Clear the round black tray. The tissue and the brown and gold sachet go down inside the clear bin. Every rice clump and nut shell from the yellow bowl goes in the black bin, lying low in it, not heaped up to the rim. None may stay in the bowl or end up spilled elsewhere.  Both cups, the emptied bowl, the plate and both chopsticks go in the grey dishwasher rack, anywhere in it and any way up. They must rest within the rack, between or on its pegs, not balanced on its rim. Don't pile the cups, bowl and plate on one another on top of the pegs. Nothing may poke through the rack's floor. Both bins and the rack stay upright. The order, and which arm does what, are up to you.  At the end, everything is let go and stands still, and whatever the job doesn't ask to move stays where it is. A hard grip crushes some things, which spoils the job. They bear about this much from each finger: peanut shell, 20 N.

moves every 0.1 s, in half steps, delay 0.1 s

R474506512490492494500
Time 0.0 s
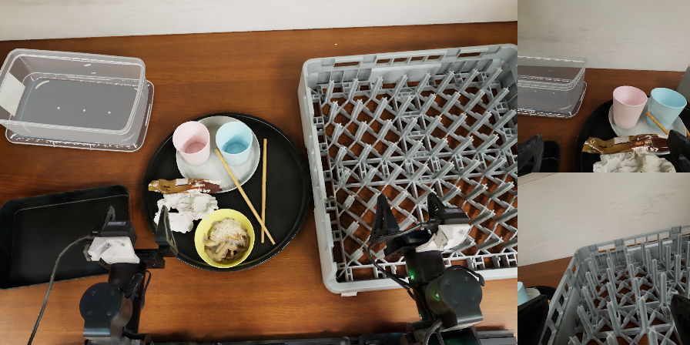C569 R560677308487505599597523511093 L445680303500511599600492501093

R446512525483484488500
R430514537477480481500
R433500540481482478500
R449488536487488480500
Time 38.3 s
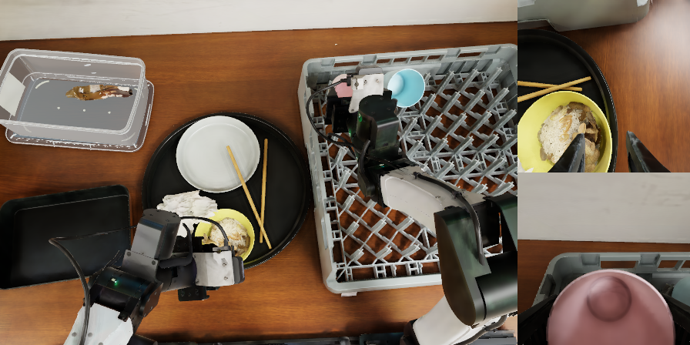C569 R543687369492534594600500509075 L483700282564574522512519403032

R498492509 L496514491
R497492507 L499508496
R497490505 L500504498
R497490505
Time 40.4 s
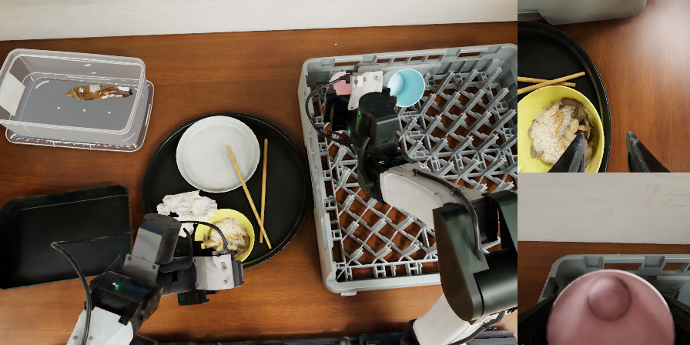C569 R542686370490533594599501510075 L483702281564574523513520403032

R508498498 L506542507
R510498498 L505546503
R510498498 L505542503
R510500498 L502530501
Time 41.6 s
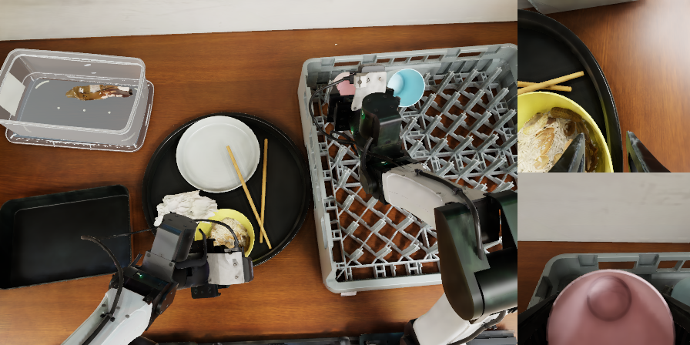C569 R544687370491534594600501509075 L486714284564574522512519403032

R500496500 L498504500
R500496500 L498504500
hold
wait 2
R500498500500500498519 L500500502500498500468
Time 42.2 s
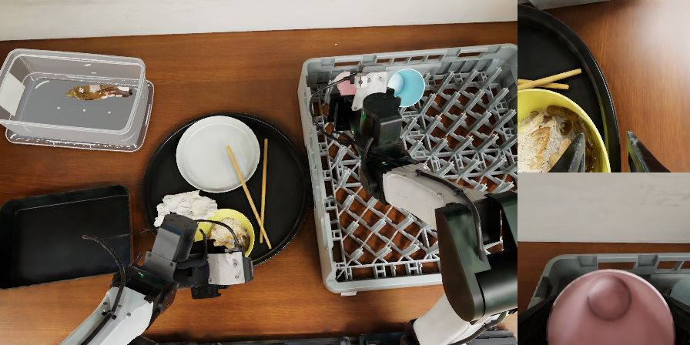C569 R544687370491533594600501509075 L486715284563574522512518402032

R500500500500500498519 L500500502500498500468
R500500500500500498511 L500500500500500500491
L499502496498500500494
R498504500 L499502496498500500494
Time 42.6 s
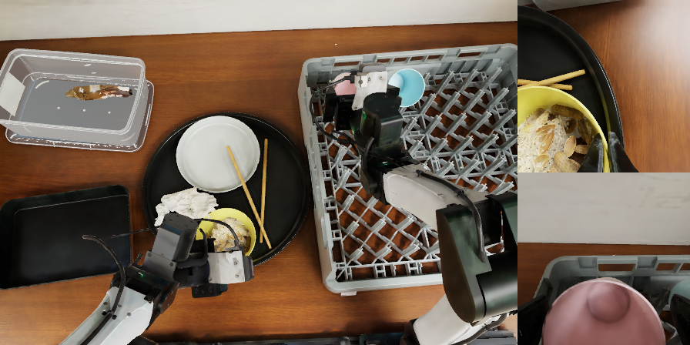C569 R544686370491533594600500509093 L486714285563574523513519403007

R498504500 L499502496498500500494
R498504500 L499502496
R498504500 L499502496
L499502496
L499502496
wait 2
R497484497 L512490507
R498466492 L525480519
R491442479498500500500 L527452520
R485420469500498502500 L524428523
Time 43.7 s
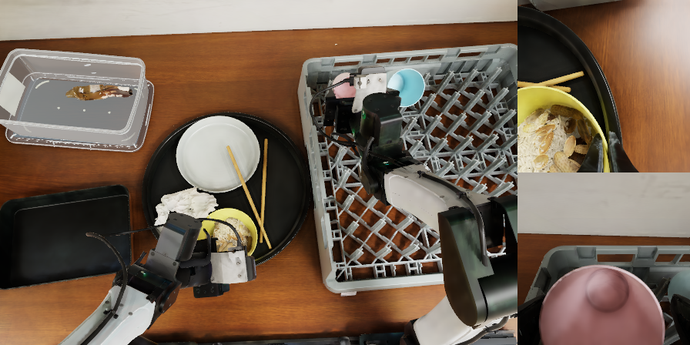C569 R545687367492540591600499509093 L488714284561576520512516402007

R475422463499498502491 L514406525507498496494
R464434461496496501491 L512384532515498493494
R471452472 L511392539521498491494
R472470478496500501491 L484416537521494495494
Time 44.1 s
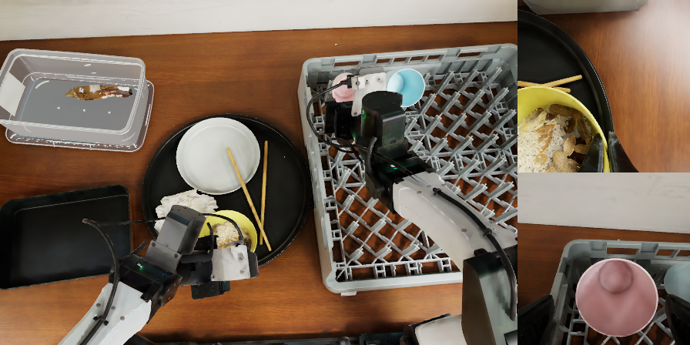C569 R540680360488545588599498514084 L487704283559579517513511402007

R471484480492502500491 L452440525518488500494
R466488477488500501500 L431450522517486504494
R472478486 L451450530523492501494
R473474490497502503491 L449452530523496503494
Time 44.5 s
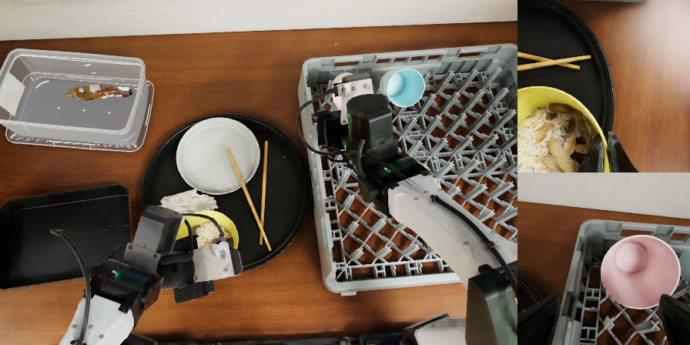C569 R536682354487555583598496517076 L477701281554582520524509403007

R468480487492502502491 L439454528521494503494
R461484484490500502500 L428454525522494505494
R469482491497502503500 L449454530525500502494
R471486490495502503492 L448456531528504504494
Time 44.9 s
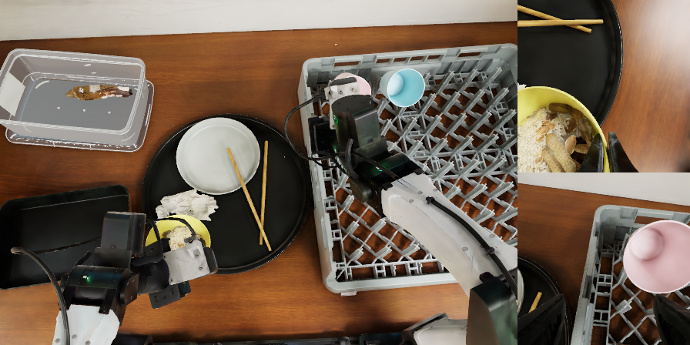C569 R530683350486562578598496520067 L466700280548585523533507406007

R468492487490502500492 L436458527524500505494
R461494484488502501500 L423460524522498507494
R468492493492502502500 L443460528524504507494
R470502493490504500491 L439462528524506507494
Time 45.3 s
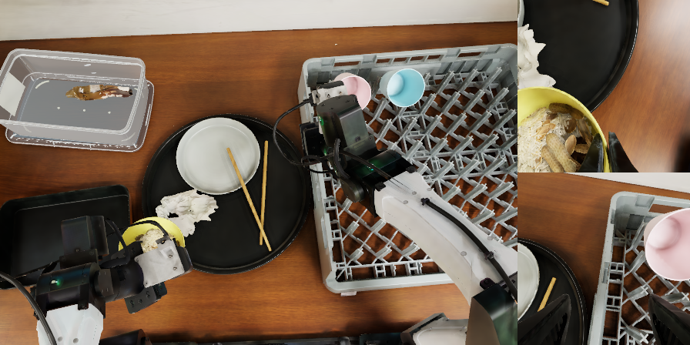C569 R526683346485568572597496523060 L455699279543586527541508409007

R469512489485502499491 L428466525520502508494
R460518485483500498500 L413466524519498510495
R467512491487502499500 L432468526521504510495
R465512492487502499492 L429470522519504512495
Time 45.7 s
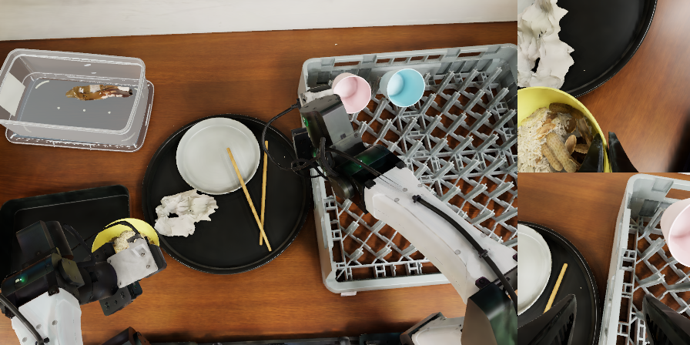C569 R521685342486575565596496526051 L444697279541586529547508412007

R464514488485502499492 L418474517517502512495
R457518483483500498500 L403474516515498513495
R465516490488502501500 L420476516516502515495
R462516488488502501493 L419480513512502518495
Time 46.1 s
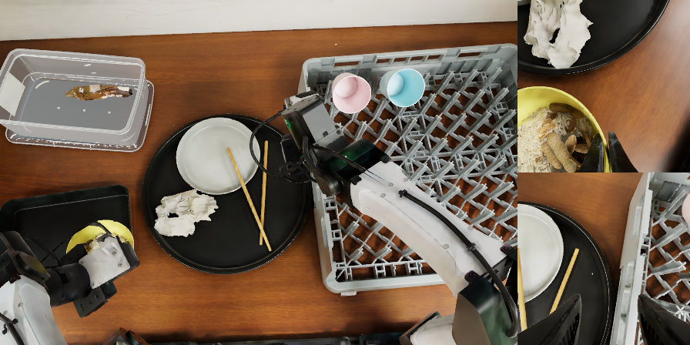C569 R516687338486581558596496528044 L433697279539586531553507415007

R461520484484500500493 L410482509506500519495
R454524480481498498500 L395484506503496522495
R462520486486500501500 L417484507504500519495
R460522485486500501495 L415488503499502523495
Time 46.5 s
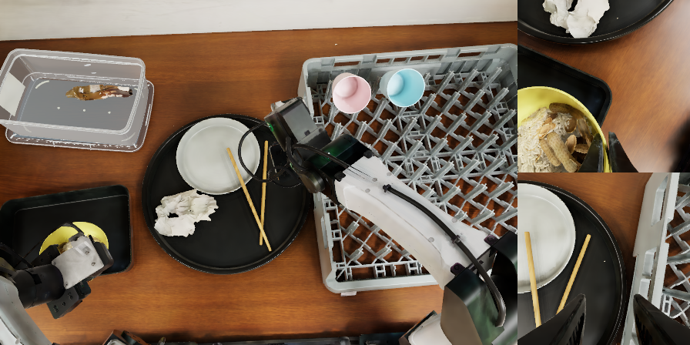C569 R512690335487586550595496531037 L422696278535589531556507418007

R457526481482500500495 L404490504494502526495
R449532477479498499500 L389494501489500531495
R441542468475496498500 L387500497482502537495
R436548463470496497500 L384502494475502543495
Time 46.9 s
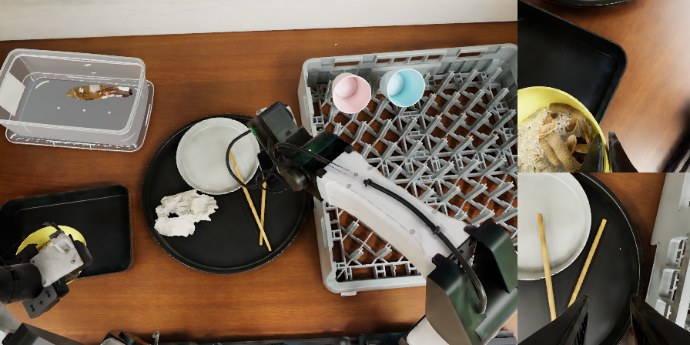C569 R506693330489591540594497534032 L411697277527593523556505417007

R447538473477498499500 L409498496481502535495
R452538478480500501500 L415498495479502534495
R458534479482500500500 L418496500481502531495
R456536479482500500500 L417496503483502533495
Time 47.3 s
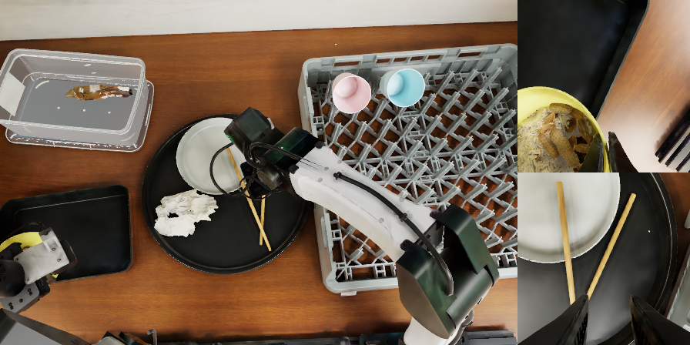C569 R500698326490595528593499537032 L400700275515598510555501416007

R463534480485500499500 L429492504486500528495
R466528485487500499500 L439490504489500525495
R469524489489500498500 L442488507493500522495
R470524493489502498500 L445488509495500522495
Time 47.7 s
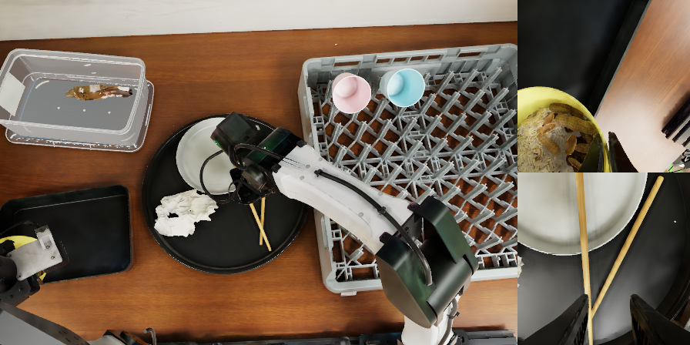C569 R495702323490597522592500539032 L395701274507600502555498417007

R474526494489502498500 L447486512497502521495
R476526493491502498500 L449486512498502519495
R478524493492500500500 L449486512498502519495
R477522491492500500500 L450486514498502519495
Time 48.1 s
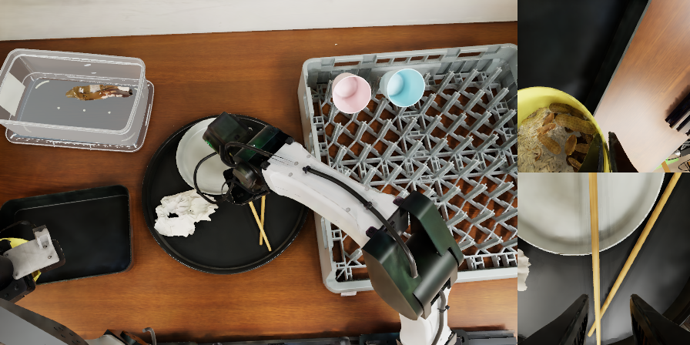C569 R493704322491598518592501539032 L392702274503600498555497416007

R480520492492502500500 L454486513498502519495
R482518494494502499500 L458484514502502516495
R487518497 L462482513503500514495
R489516498 L464482514505500513495
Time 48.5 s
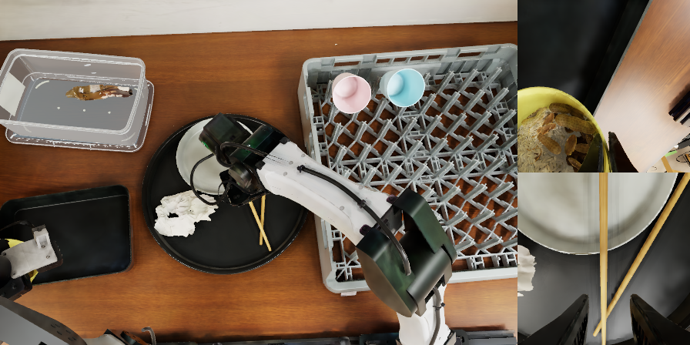C569 R492704321491598516592502540032 L390702273500600495555496416007

R489516498 L467482516505500511495
R489516498 L466484514505502511495
R489516498 L467484516505502511495
R493512497 L476486510504502509495
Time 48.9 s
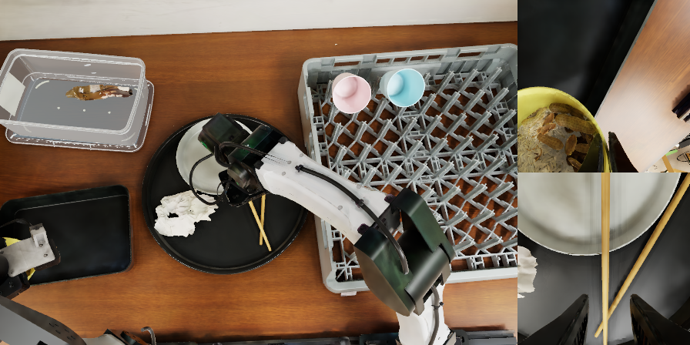C569 R491706321491598515592502540032 L388701275497600497555499416007

R496506499 L487492505
L492496502
L495498503
hold
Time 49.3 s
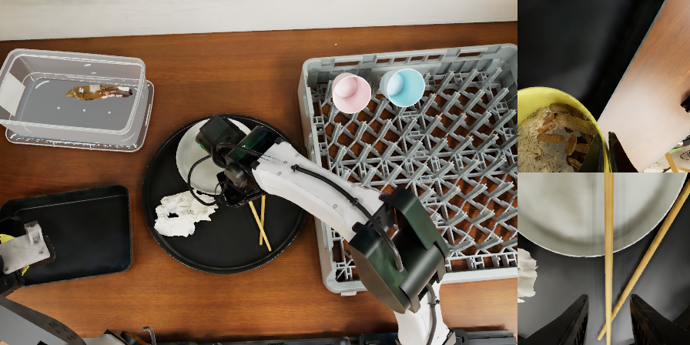C569 R490706321491599514592503539032 L386700275495600498555501416007

hold
hold
hold
hold
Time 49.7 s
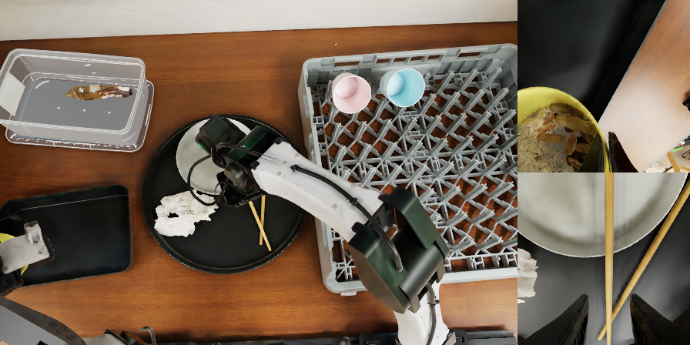C569 R490706321491599514592503539032 L386700276495600498554501416007

R504516493
R509532488
R511532487
R515536486
R507534494
R509536494
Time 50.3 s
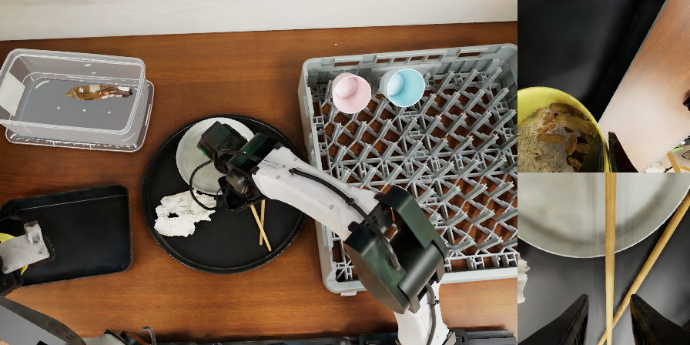C569 R490711320490598515592503539032 L386700276495600498554501416007

R510536491
R508534492
R507534494
R505532497
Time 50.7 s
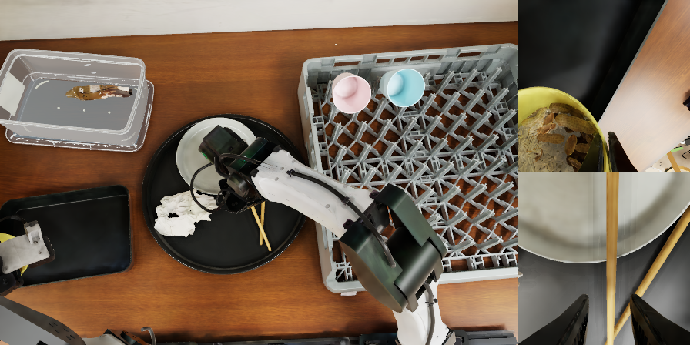C569 R490714321490598515592503539032 L386700276495600498554501416007

R507532496
R507532496
R507526494
R509522494
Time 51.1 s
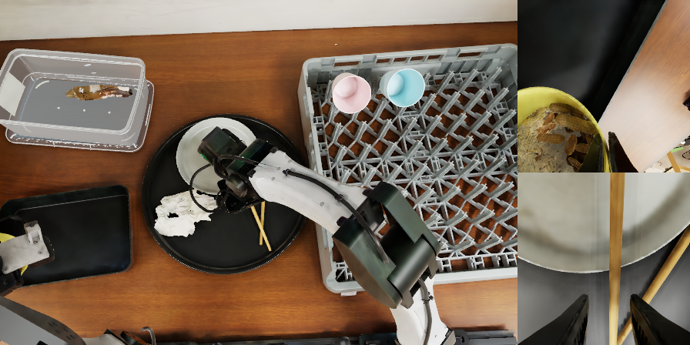C569 R489717321490598515592503539032 L386700276495600498554501416006

R511518493
R511516493
R511516493
R510516491
R509512494
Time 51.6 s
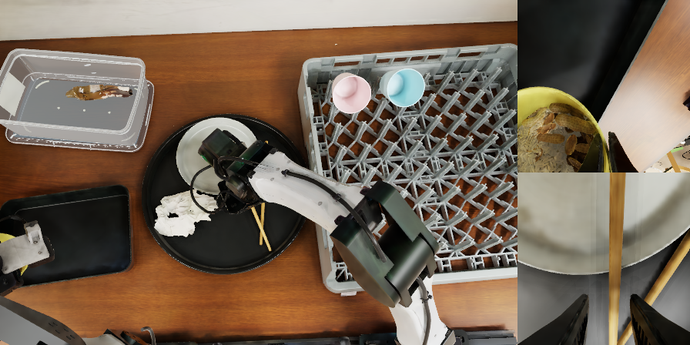C569 R490718320491599514592503539032 L386700276495600498554501416006

R504504499
hold
R500500500502502500468
R500500502502502500468
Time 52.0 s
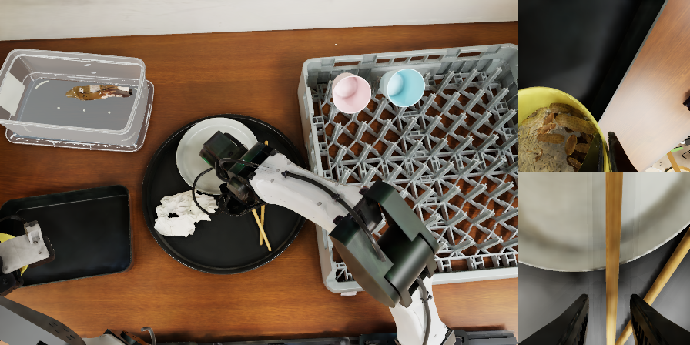C569 R491719320491599514592503539010 L386700276495600498554501416006

R502500500500502498490
R502498501500500498495
R500498502501500498495
R500498502502500500495
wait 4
R497478505 L505502505488506511495
R494460508 L509504510478510521495
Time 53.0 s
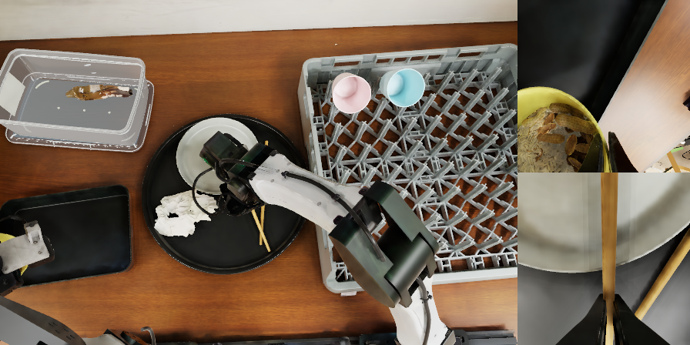C569 R491719320492599514592502538007 L386700276494600497553501415006

R492436510 L509506510470514530495
R489418515503500505495 L508510498464512533495
R499408515504502507495 L506514488461510536495
R506396517506502509495 L503514487461510538495
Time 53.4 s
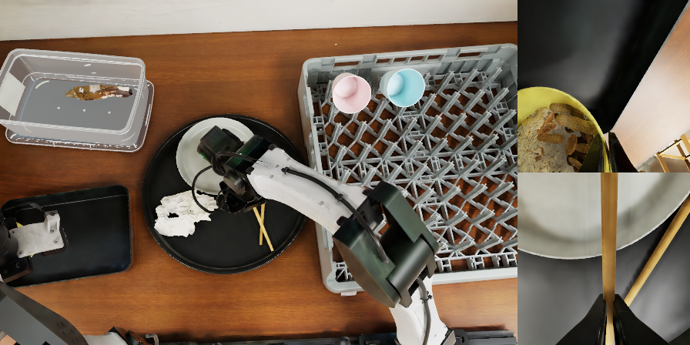C569 R492713319497599511592499538007 L387700282477597487543498410006

R522390517507504511495 L500516484463508537495
R534384521509504512495 L500516482463506535495
R532402523509504514495 L499514478469502528495
R542418521507504513495 L496510481474504529495
